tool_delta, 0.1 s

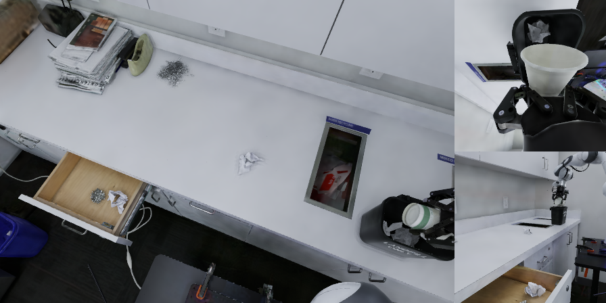R 480 666 128, -38 91 16, -39 0 -92, 69. Camera 867, 0 90 43, 100 1 0

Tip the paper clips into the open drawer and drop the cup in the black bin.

R499501499500500500499
